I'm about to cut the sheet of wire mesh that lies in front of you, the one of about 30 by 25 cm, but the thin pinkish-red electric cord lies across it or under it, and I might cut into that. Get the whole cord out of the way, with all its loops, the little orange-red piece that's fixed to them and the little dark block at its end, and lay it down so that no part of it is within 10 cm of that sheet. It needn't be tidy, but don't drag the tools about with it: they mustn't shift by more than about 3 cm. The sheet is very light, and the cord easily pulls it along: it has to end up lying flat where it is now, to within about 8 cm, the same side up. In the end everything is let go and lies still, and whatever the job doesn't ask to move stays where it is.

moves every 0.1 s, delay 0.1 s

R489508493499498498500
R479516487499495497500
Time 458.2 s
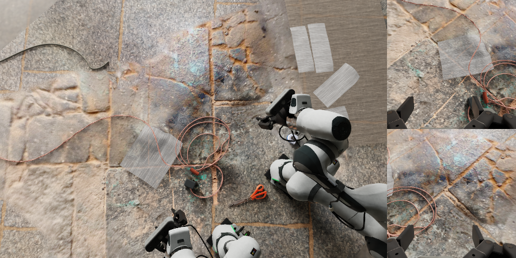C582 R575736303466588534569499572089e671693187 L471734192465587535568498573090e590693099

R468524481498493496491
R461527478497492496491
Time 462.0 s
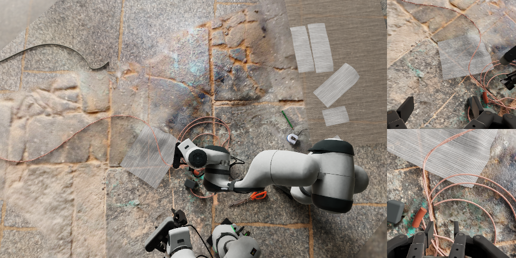C582 R496798252493600501511499599035e601669241 L471734192465587535568498573090e590693099

R464527483499493493494
R470521486499494494500
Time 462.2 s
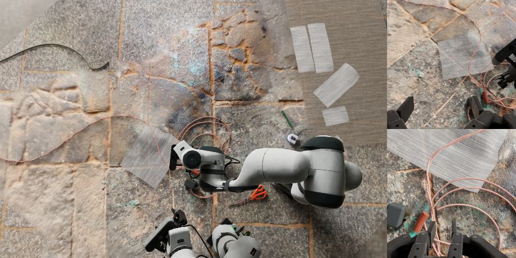C582 R492802250496600500507500600028e595672243 L471734192465587535568498573090e590693099

R469525487499497495500
R470529488500499497500
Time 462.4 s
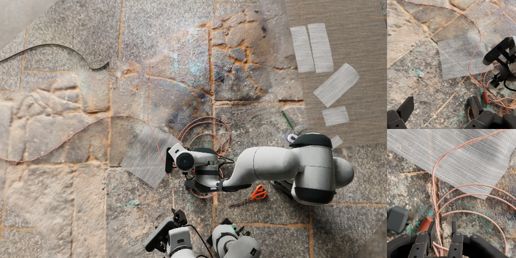C582 R488805247498600499504501600029e590675245 L471734192465587535568498573090e590693099

R470531488
R474527490
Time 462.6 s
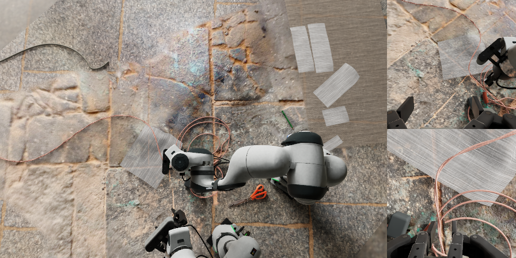C582 R485810245499600498503502600029e585678247 L471734192465587535568498573090e590693099

R477526493
R479523496
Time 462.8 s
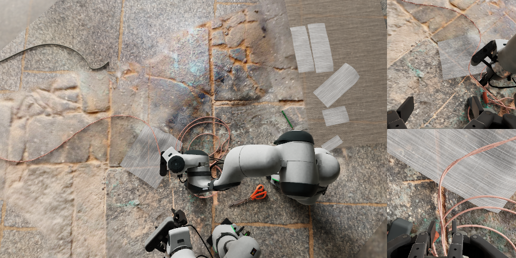C582 R482814243500600497503503600029e581681248 L471734192465587535568498573090e590693099

R481520499
R483518499
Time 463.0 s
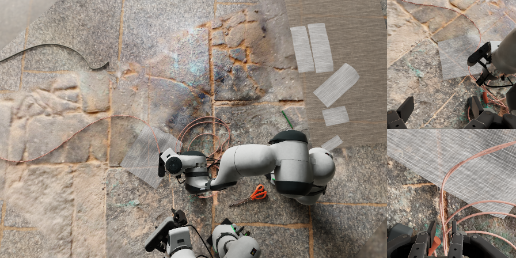C582 R480817242501600497503503600029e578684248 L471734192465587535568498573090e590693099

R485515500
R486513500
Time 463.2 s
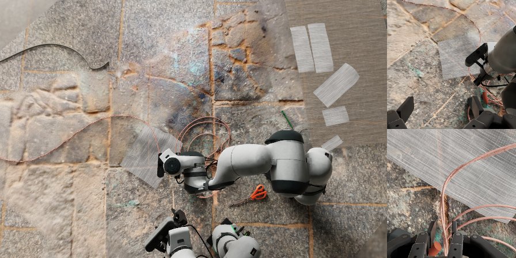C582 R479819241501600497503503600029e576685248 L471734192465587535568498573090e590693099

R487511501
R488510501503500501500
